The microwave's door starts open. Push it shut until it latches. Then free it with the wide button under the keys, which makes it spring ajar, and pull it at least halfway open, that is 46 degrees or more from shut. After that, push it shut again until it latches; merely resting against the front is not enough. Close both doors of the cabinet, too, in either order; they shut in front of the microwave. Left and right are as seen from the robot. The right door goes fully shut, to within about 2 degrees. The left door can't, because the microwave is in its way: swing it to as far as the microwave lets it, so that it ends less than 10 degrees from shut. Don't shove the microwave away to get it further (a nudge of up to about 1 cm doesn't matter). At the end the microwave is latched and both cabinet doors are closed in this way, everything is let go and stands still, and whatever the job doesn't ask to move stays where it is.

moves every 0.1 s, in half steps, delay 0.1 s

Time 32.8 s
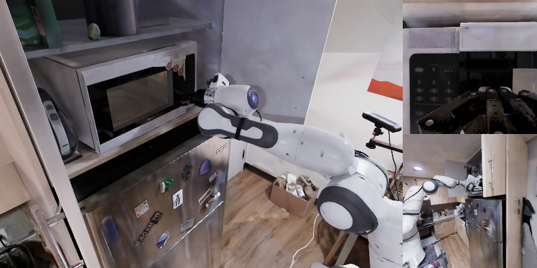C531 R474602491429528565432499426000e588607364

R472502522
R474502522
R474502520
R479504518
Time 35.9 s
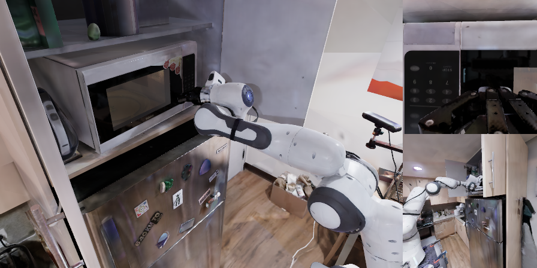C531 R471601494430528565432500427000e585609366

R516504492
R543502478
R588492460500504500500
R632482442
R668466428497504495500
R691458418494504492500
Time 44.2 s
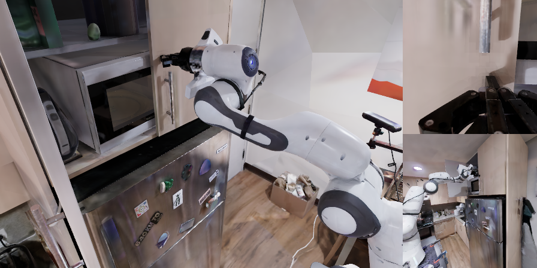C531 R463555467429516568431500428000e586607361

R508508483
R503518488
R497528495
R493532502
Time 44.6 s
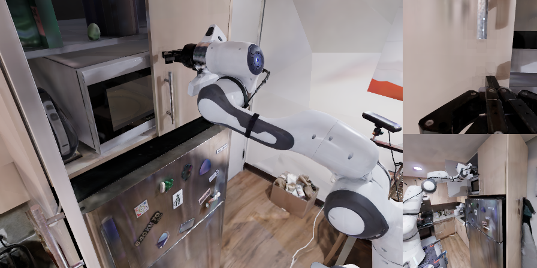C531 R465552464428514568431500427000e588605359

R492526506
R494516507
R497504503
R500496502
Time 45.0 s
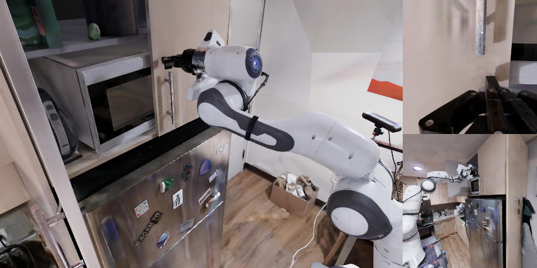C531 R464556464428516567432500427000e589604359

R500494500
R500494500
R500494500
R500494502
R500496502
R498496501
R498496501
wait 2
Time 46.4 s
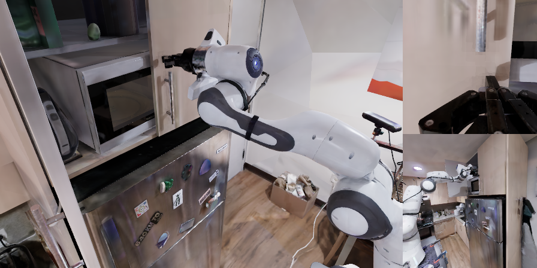C531 R465555464428516568432500427000e589604359

R509502473
R520502445
R522504394497502497500
R528510354491502496500
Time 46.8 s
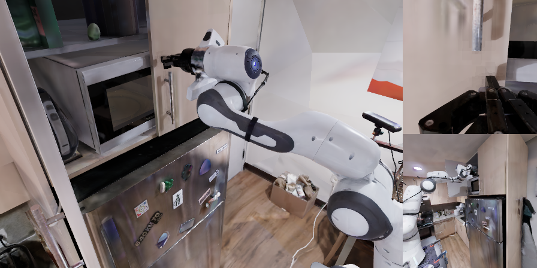C531 R464554462429515568431502428000e590603357

R528516319487504493500
R532528304482504489500
R535534301480506489500
R533538300481506487500
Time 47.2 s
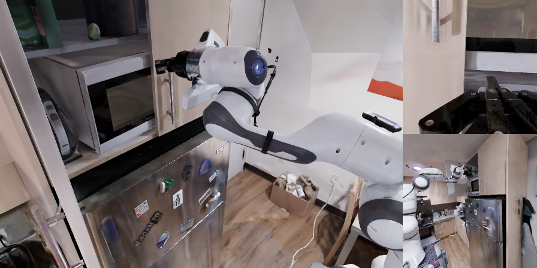C531 R463552441431518570429502429000e597598348

R529540299483506487500
R525538298484504488500
R520536301486502488500
R518534303490500491500
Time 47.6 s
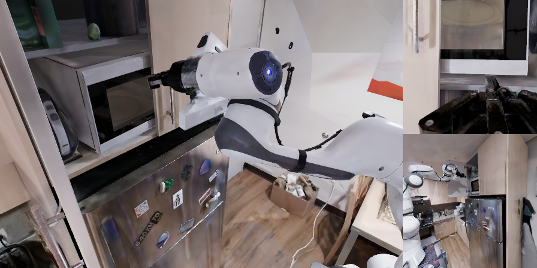C531 R465554412435527571427500432000e607594339

R517532306495496495500
R515530306499494498500
R515530308502490500500
R516530308504488501500
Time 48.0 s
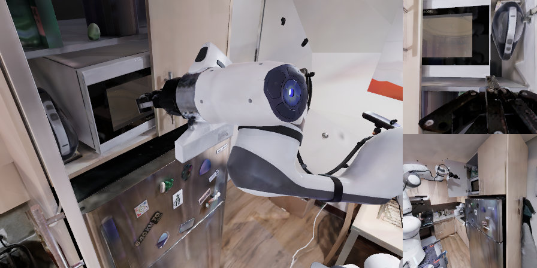C531 R465555380434532568428499431000e612593333

R517528306506486501500
R517528306505486503500
R516528308507486504500
R516528308507486504500
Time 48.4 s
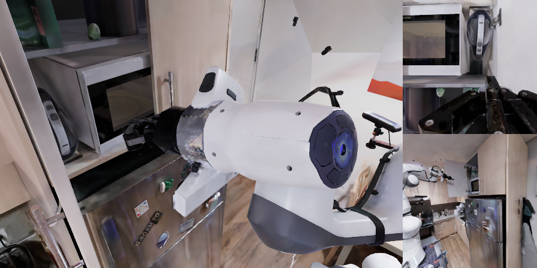C531 R464556351429530564433499426000e615593329

R510522319507488504500
R503516328507488504500
R487508342507488504500
R471500353507488504500
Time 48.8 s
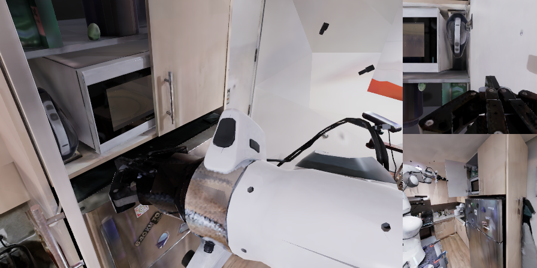C531 R466558325425526560437499422000e615593325

R442498375507490506500
R420498392508492508500
R395502416508494510500
R382504434507496512500
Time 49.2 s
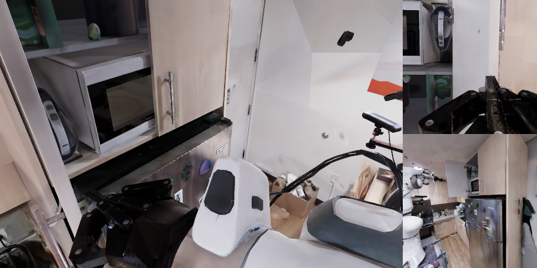C531 R460556308422519559440501420000e606595323

R384504469507496512500
R394504496507498512500
R424500524506498510500
R449494539506496510500
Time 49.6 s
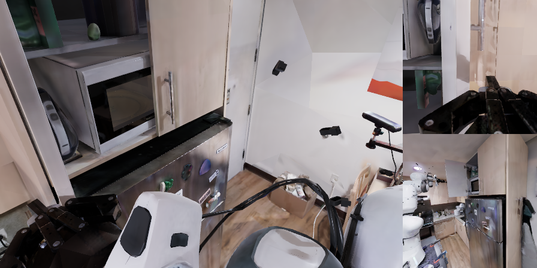C531 R444558307422512561438500421000e591599322

R491490535504494507500
R524488529505494505500
R551494525503496503500
R569502540
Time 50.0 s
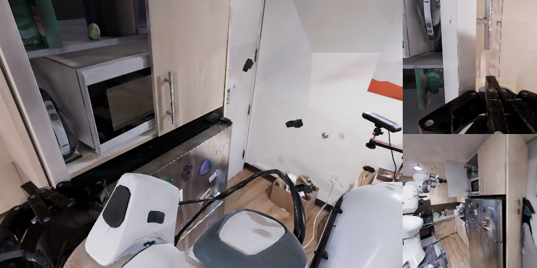C531 R440556314422509562438499422000e589600323

R589510563503504497500
R607516584503508495500
R620520608501512494500
R626522624501514494500
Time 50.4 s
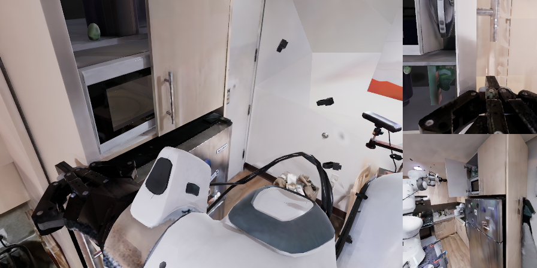C531 R450554322424509564435498424000e600596325

R624526640501516494500
R616530646499516494500
R604536647500514492500
R594538647500514492500
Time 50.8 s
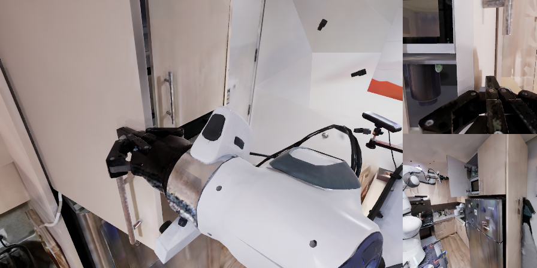C531 R465552344432510572427497431000e615593327

R579538647500512490500
R569538647500510490500
R555536645502508492500
R545534645502508492500
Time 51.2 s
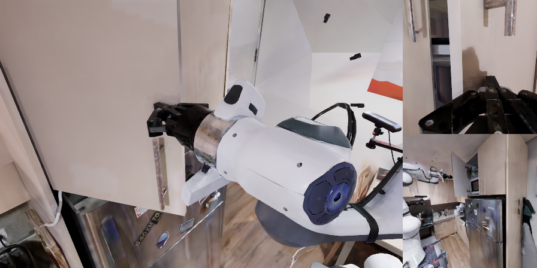C531 R474552366439511578421497438000e624592328

R532534646502506492500
R521530647500506492500
R505528646502504492500
R491526646501504494500
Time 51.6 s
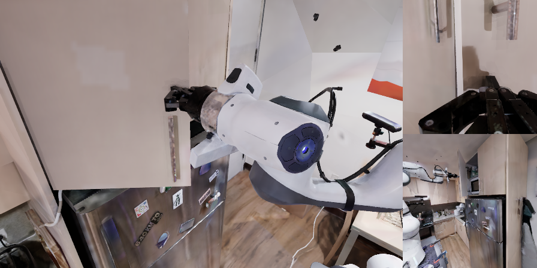C531 R480554395446511583416498446000e625592330

R468522645
R451514647505498497500
R433508646507494498500
R423504646508492500500
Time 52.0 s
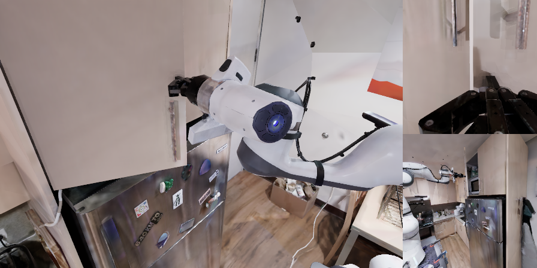C531 R480556416449511585414498449000e620592334

R413502637510490500500
R406500629510490500500
R411498604506490499500
R416496580506490499500
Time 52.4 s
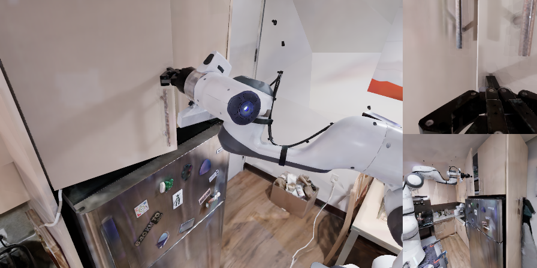C531 R471557440449506585414499448000e604595344

R429494555504490501500
R441492537504490501500
R453492523502492500500
R463492516502492499500
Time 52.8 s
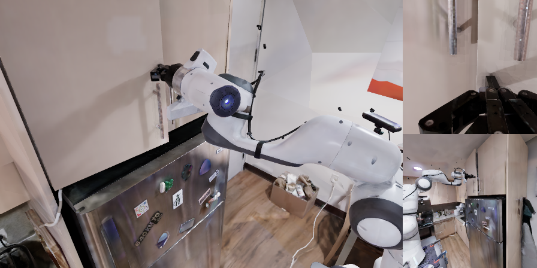C531 R463557450448505585415500448000e594599350

R469494509502492499500
R476496506500492498500
R478498505500492498500
R480500505500492498500
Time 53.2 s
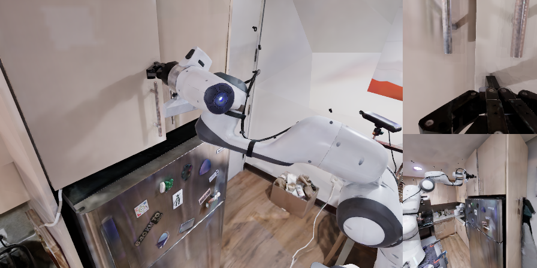C531 R460556453448504585415500448000e589602353

R483500502500492498500
R484502498500492498500
R486502499500492500500
R486504499500492500500
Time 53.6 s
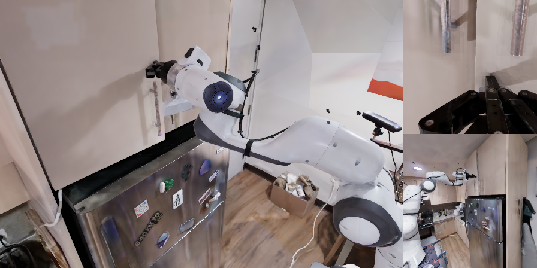C531 R459556453447504585415500447000e588603354

R486504499500492500500
R486504499500494498500
R486504499500494498500
R486504499500494498500
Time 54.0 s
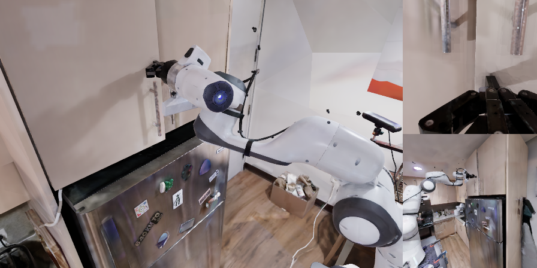C531 R459556453447505585415500447000e588603354

R504500476500494500500
R523496456500494500500
R553488427500494500540
R581484398499496498540
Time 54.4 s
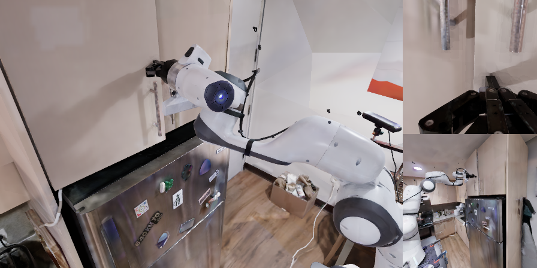C531 R460555452447504584415500447001e590602353

R596482386497498497540
R605488384495500497540
R592502401493500496540
R577516420493500496540
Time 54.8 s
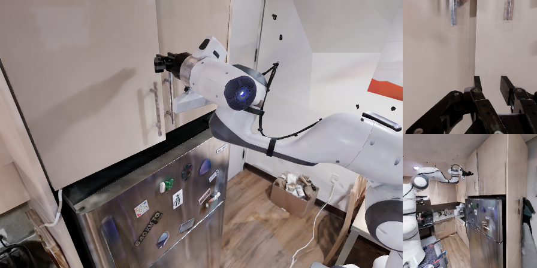C531 R469546440446502584416500446037e600597346

R553530445493500496540
R533536465495500495537
R520536476495500497527
R513534481497500497517
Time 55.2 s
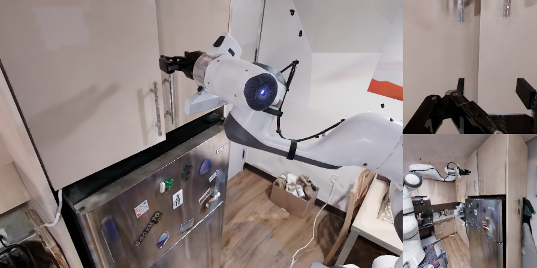C531 R476545434446504584416500446075e608594341

R511528480497500497508
R513524481
R513522481
R510520486
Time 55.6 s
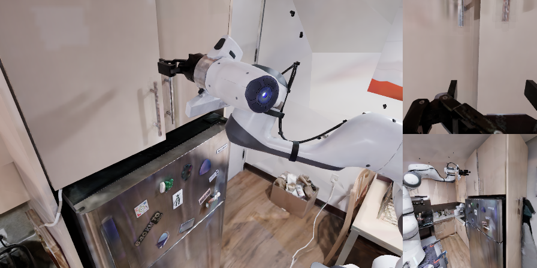C531 R476546433446504584416500446088e609594341

R504520493
R500514500
R495508503
R495502505
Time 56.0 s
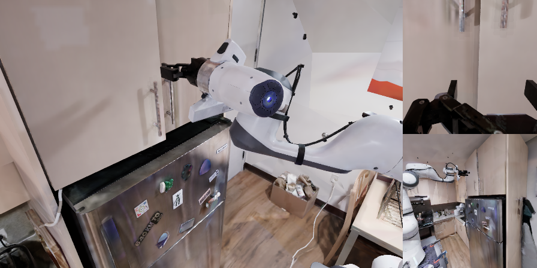C531 R478549431446506584416500446088e612593339

R495498503
R495496503
R497494503
R497494503
R497494503
R497494503
R497494503
R495494503
R495496503
R495496503
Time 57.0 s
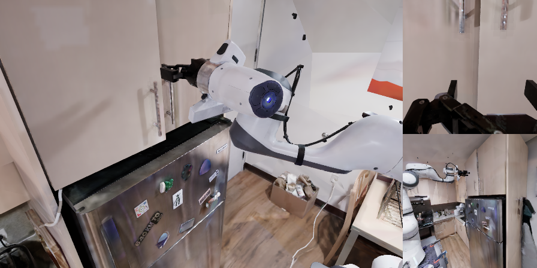C531 R478549431446506584416500446088e613593339

R495498503
R497498503
hold
hold
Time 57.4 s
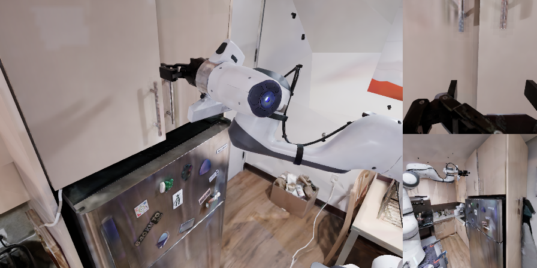C531 R478549431446506584416500446088e612593340

hold
hold
hold
hold
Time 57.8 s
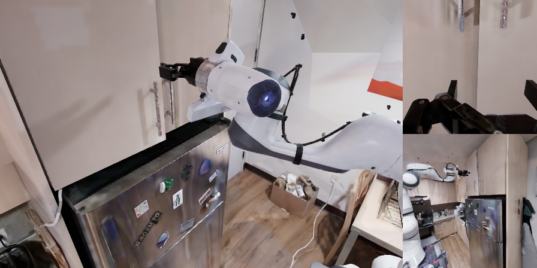C531 R477549432446506584416500446088e612593340

hold
hold
hold
hold
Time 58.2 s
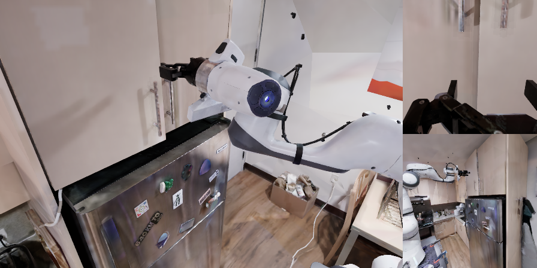C531 R477549432446506584416500446088e612593340

hold
hold
hold
hold
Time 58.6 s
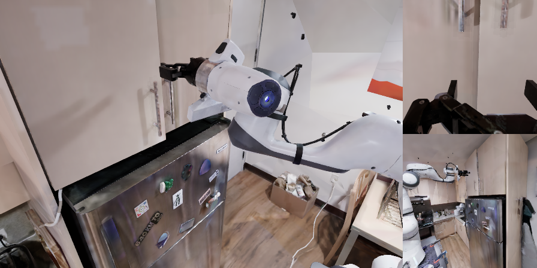C531 R477549432446506584416500446088e612593340

done
